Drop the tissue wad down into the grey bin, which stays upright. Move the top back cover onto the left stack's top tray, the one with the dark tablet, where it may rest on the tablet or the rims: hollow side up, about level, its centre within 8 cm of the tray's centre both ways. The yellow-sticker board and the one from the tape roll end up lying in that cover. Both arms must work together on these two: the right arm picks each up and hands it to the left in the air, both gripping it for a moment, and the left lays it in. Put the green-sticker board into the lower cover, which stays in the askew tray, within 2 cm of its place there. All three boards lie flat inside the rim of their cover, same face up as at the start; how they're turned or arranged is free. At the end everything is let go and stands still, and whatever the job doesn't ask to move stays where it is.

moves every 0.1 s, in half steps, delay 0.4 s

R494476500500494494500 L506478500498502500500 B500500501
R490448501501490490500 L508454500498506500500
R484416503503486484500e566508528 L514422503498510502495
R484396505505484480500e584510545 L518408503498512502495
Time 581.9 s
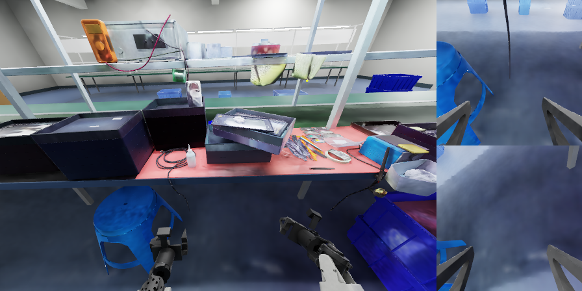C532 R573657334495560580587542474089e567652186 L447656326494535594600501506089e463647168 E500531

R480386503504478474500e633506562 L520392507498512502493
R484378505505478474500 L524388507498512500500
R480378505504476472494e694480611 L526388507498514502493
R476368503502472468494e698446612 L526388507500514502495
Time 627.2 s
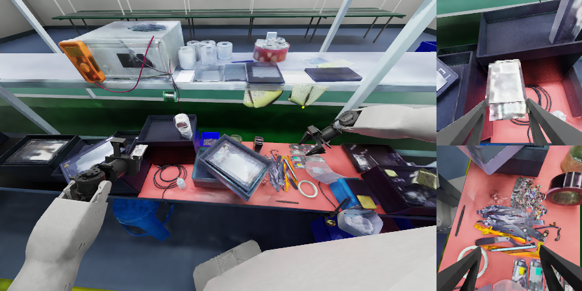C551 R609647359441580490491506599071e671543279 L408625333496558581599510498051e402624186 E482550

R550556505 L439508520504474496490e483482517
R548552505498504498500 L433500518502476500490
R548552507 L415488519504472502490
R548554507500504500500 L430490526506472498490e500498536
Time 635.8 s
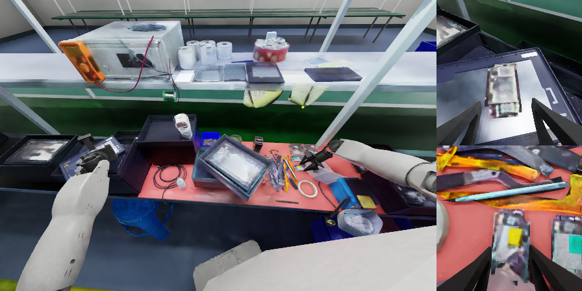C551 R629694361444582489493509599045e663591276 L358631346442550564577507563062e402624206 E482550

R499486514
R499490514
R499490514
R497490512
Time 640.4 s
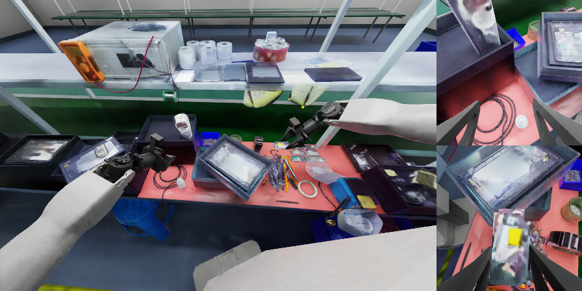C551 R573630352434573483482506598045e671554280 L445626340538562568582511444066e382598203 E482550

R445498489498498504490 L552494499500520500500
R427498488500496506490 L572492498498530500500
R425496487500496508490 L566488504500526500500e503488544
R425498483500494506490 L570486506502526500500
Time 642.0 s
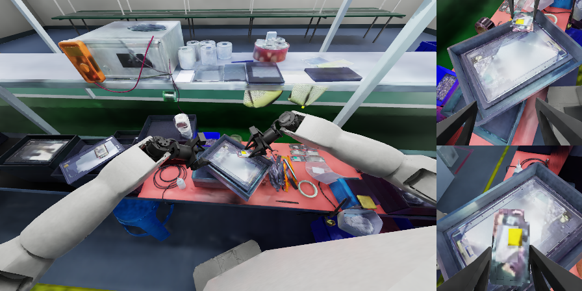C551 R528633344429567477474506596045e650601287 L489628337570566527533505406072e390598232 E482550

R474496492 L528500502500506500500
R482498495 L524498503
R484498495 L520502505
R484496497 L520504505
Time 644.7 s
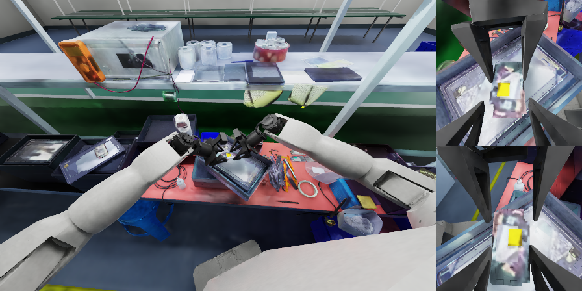C551 R514633341429566476473506596045e640611290 L506632340572566522525505403050e398601244 E482550

L500498498500500500487
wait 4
R500498500500500500518
R500498500500500500518
R500498500500500500514
hold
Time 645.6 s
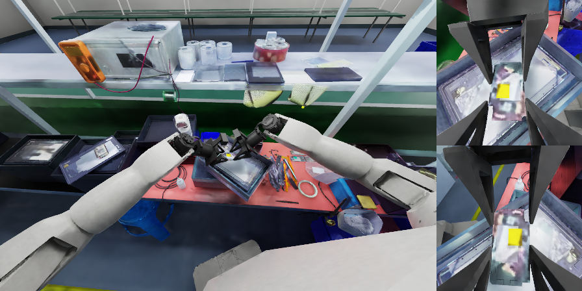C551 R514634341429566476473506596045e640611290 L506632340571566522525505403046e399602244 E482550

hold
hold
hold
R524490505 L476488497
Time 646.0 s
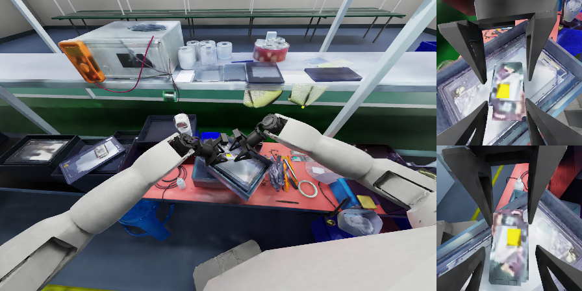C551 R514634341429566476473506596061e640610290 L506632340572566522525505403046e398602243 E482550

R547484513 L451480489500498500490
R567488518500502496500 L427480488502486500490
R579500521500504492500 L415488489502476500490
R571504514498502492500 L425490489502474498490
R569506514498502492500 L431500482500476498490
R573504516500504492500 L429502480498476500490
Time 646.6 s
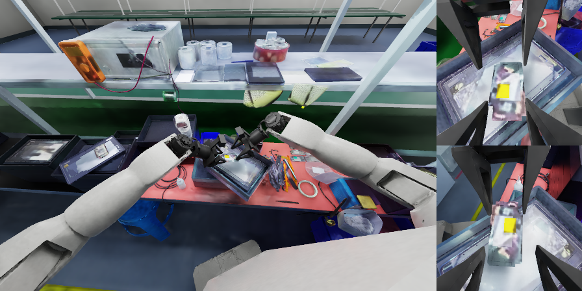C551 R520630344428566477474504596061e643607289 L500631338571566524527506404046e395601239 E482550

R573504518500504492500 L429498482500476500490
R575506519500504492500 L429494486502474498490
R575506519498502492500 L423494485502474500490
R573506516498502492500 L425498483500476500490
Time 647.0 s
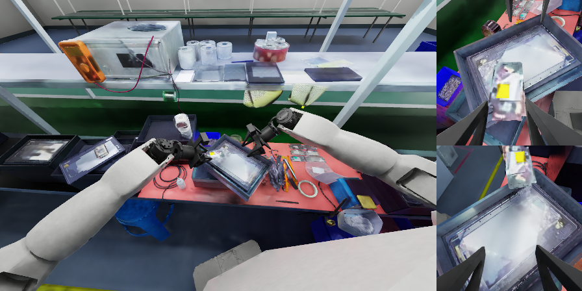C551 R532630347431569479475505597061e651600287 L485629337566565538544508411046e388599227 E482550

R575504519500504492500 L427500484500476500490
R577502519500504492500 L427498484500474498490
R575504517498504492500 L429496484500474498490
R575504519500504492500 L427498484500474500490
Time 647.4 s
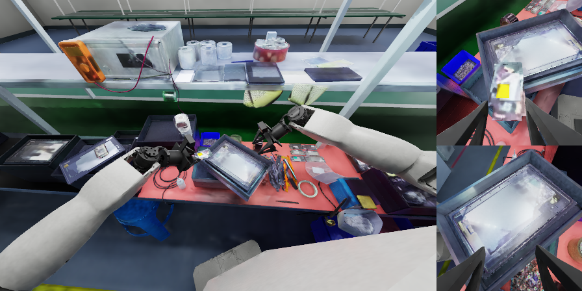C551 R546631351433572480478506597061e658591284 L471627335558564551560510420046e384598215 E482550

R575504517500504492500 L427498484500474500490
R573506516500504492500 L431496484500476500490
R575506519500504492500 L429498484502476500490
R575506519500504492500 L427498486502476500490
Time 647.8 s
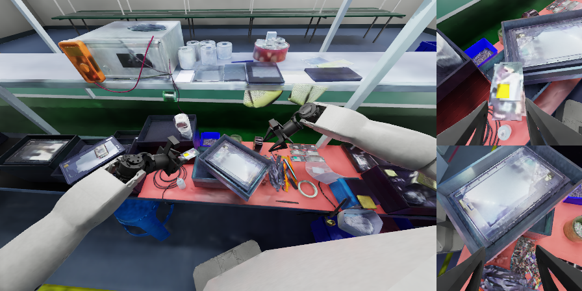C551 R559631354436574482480506598061e664581282 L457626334548562562573510433046e381596204 E482550

R575506519501504490500e516442495 L429498486502476498490
R573510520501504490500e512448497 L427498488502476498490
R573518516498504492500 L428498490502474498490
R571522512498504492500 L430500490500476500490
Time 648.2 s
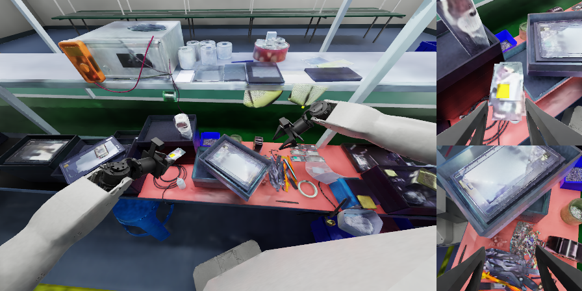C551 R574632359439578484483506598061e669569280 L440625331534561571585511449046e378592193 E482550

R571522518500504492500 L432498490500476500490
R571524520500502492500 L426498492502474498490
R567524520500504492500 L426498494504476498490
R561534516498504494500 L426502492502476500490
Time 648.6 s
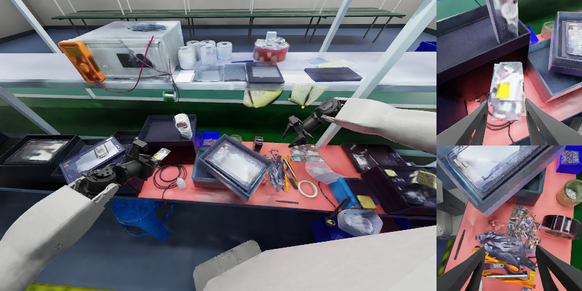C551 R585634362441580486486507599061e670562280 L428624330523560577592511464045e377588187 E482550

R561540516498502492500 L424502493502474500490e501496478
R559536520500502494500 L428498496502474498490e503500480
R549540515500504496500 L428508496502474498490
R551546515500504494500 L430516494500476498490
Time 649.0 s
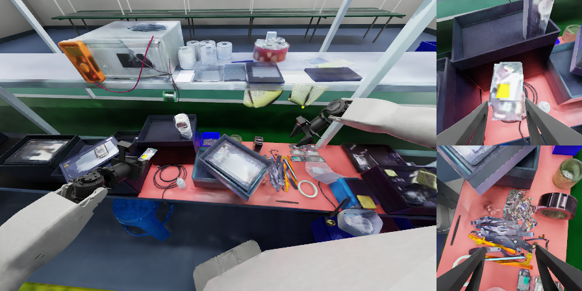C551 R597639366445582488488507599061e671559280 L414624329510558581597511480045e376586182 E482550

R549546515500504494500 L428506496502476498490
R543548517500504496500 L426504498502474498490
R543548515500502496500 L424498501502474500490
R541546519502504496500 L428502502502476500490
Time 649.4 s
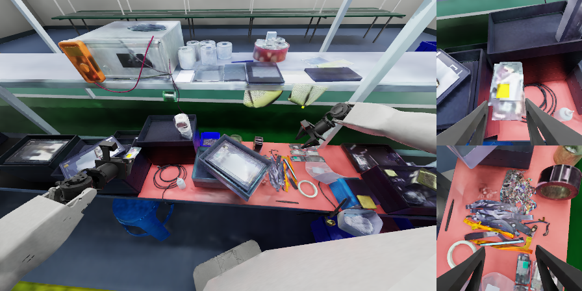C551 R609647370449585490491507599061e670565279 L399624329495556583599511498045e377585179 E482550

R543546517500504496500 L430502502504476498490
R545548517500502494500 L428504502504474498490
R541546519502502496500 L432506502502474498490e510526507
R539546518502504496500 L432506504504476498490e511530511
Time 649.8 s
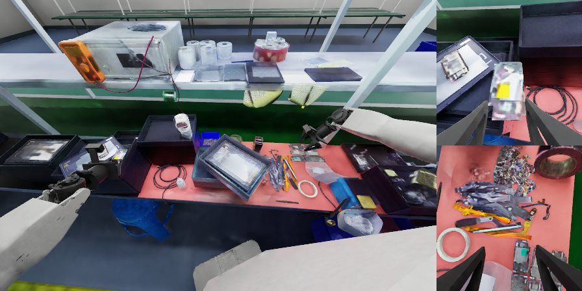C551 R619658373452587491494506600061e668575278 L382625329478555581598511519045e377585178 E482550

R543548517500504496500 L434510504502476496490
R543546517500504494500 L434516500502474496490
R521550515 L434508502502474498490
R503550512 L440504504504478498490
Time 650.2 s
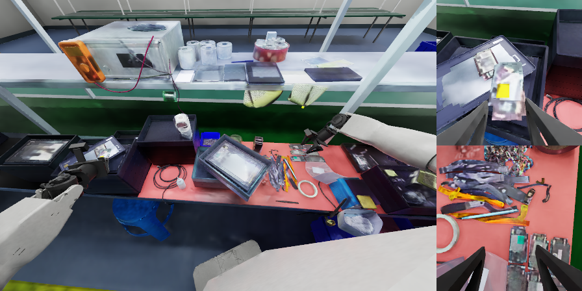C551 R628668376456589493496506600061e665583279 L367624329464552577592510537045e378589180 E482550

R493546510 L445500507504482498490
R496540506500500500500 L454496505504484498490
R492528504 L466494506502488498490
R488518503 L474494504502490498490
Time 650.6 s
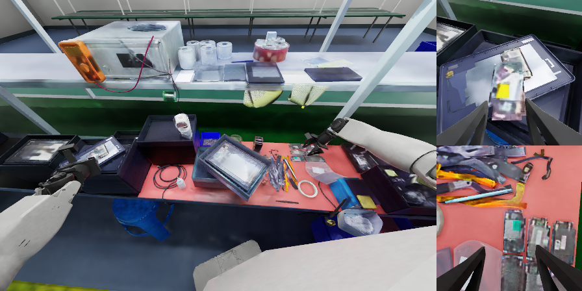C551 R632677379458591494498505600061e662590280 L356629328453553571586510550045e379593182 E482550

R488514503 L478496505502492498490
R492512502 L482496503502492500490e509516509
R492512500 L484496503502494500490e509516509
R494512500 L488500503502496498490
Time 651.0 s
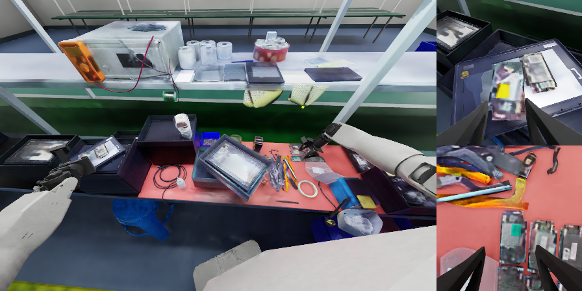C551 R630684379458591494498506600061e658596281 L348629329447552567581509558045e380595185 E482550

R494510502 L486504501500496498490
R494510502 L484504499500494500490
R496506502 L492500502
hold
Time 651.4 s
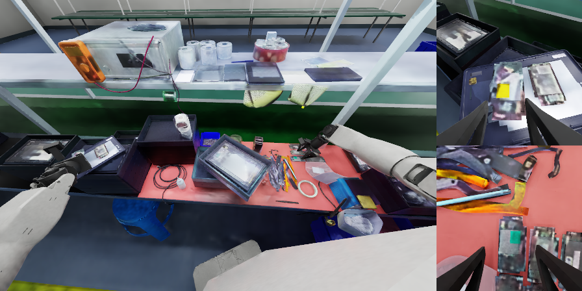C551 R628687379458591494498506600061e656598281 L344626330444550566578507562045e381598186 E482550

hold
R504498500
R504498500
R504498500
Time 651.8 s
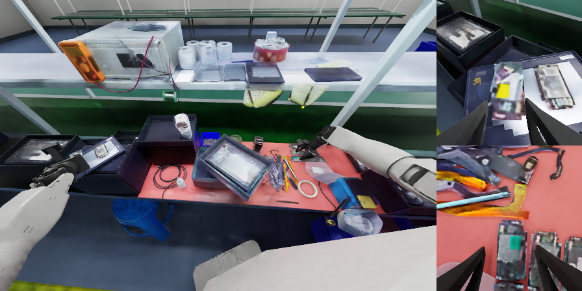C551 R627688379458590494497506600061e655599282 L342627330442551564577507564045e382598187 E482550

R504498500
hold
L500496500
hold
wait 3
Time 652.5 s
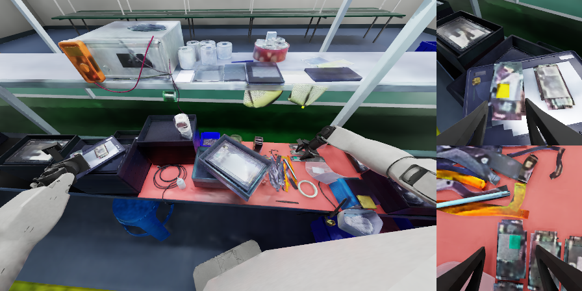C551 R627688379458591494498506600061e655599282 L342627330442551564577507564045e382599187 E482550

hold
R488506499 L500506500
R476514499 L500516502
R464520500 L500522502502500502490
R460524500 L502526504504500500490
R464524500 L502524504
R474524502 L500526500
R484520501 L502522500
R492518502 L502518500
